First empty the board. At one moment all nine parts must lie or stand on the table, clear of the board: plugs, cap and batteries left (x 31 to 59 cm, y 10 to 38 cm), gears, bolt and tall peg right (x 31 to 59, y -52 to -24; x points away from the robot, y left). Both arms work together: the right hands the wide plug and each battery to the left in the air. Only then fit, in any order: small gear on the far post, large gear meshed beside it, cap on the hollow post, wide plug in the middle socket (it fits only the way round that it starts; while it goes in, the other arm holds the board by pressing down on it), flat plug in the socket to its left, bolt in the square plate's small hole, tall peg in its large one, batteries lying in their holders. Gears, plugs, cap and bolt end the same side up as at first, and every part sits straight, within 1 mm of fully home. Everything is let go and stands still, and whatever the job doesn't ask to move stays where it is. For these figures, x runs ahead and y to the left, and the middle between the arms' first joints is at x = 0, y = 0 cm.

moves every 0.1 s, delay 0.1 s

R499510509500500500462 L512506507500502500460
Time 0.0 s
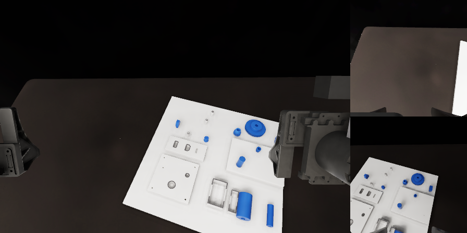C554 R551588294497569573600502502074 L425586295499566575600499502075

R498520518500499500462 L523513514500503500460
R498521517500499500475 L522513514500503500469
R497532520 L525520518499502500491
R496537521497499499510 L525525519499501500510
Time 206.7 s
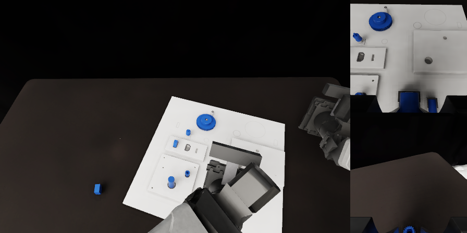C554 R605636348529548583594500467036 L525633292523571566595499469029

R500498502 L497503499504501500490
R500496502 L496504499
R500498501 L496504499
L496504499
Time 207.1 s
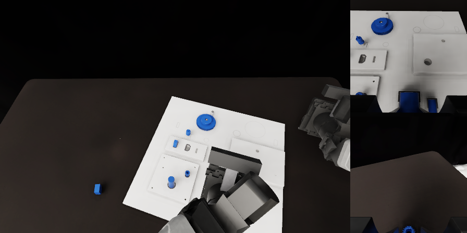C554 R605637348529548583594500467036 L525633292524567570595499468029

L496504499
L496504499
L496504499
R500499500500500500464 L504494503502501498516
R500499500500500500464 L512484508505500493516
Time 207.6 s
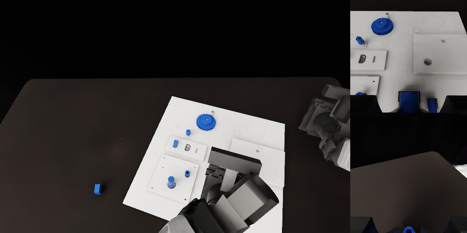C554 R605637348529548583594500467029 L525633292524567570595499468029

R500499500500500500478 L511485508504500493515
R500500500500500500488 L509486506504500495500
R500499500500500500488 L505490504502500497500
R500499500500500500488 L503491503
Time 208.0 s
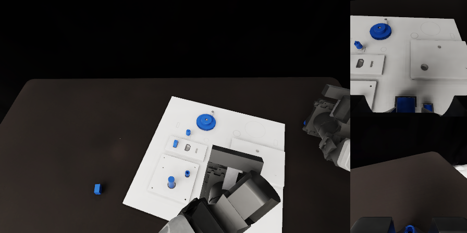C554 R605637348529547583594500467013 L527631294526564572595497468042

R500484502502500499490 L503492502
R501470504503500499490 L503492502
R501466504503500499490 L503492502
R500448503504498498490 L501479499
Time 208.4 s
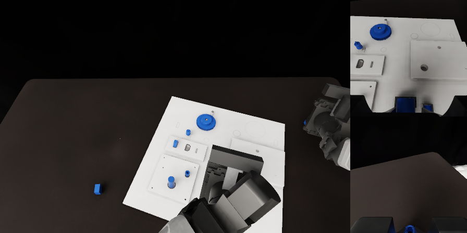C554 R605636349529547583594500467013 L527631294526564572595496469043

R498433501505496498490 L499466497
R484438501506493498490 L497454495501499499500
R470449502507491498490 L495445492501498500500
R461468500506490498490 L494445491501497500500
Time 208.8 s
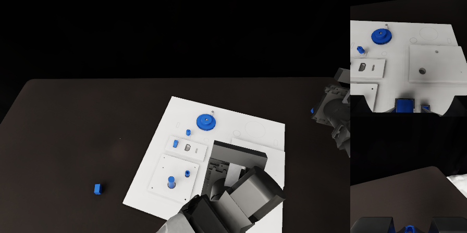C554 R604621351527542587595502470013 L528625294527563573595496469043

R451489499503489499490 L480458490500495501500
R445501498502489500490 L465475490500494502500
R446501499503489499490 L452487490499492504500
R463493499504493499490 L459497492498494504500
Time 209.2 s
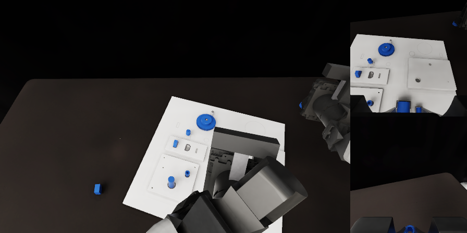C554 R591619351518540590598502479013 L526610292527559576596493472043

R467485501506494498490 L457503495498493505500
R466481502508494498490 L453508496499493504500
R460482501508493498490 L446511494499493504500
R464485500506494499490 L455506496500494503500
